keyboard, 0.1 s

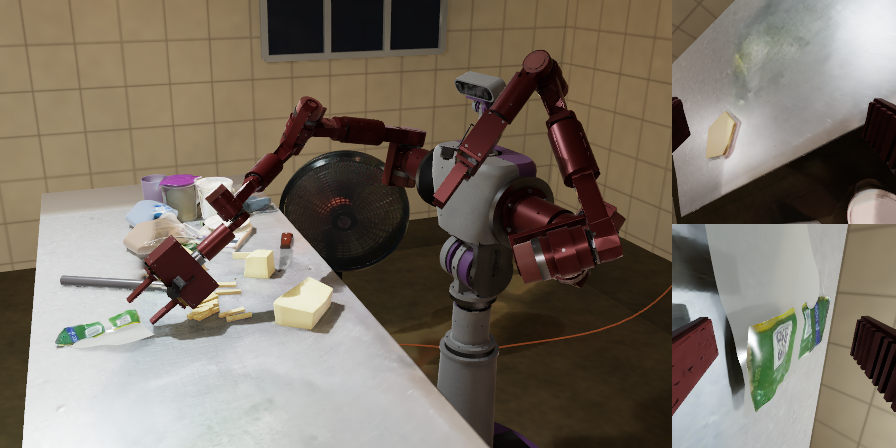R -437 735 1456, -71 58 -40, -51 -82 -27, 71. L 191 395 1223, -58 76 -28, 12 42 90, 92. Base. Camera 789, 0 34 94, 100 0 0

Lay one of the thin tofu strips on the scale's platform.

R> d1 r2 w3 i1 l1
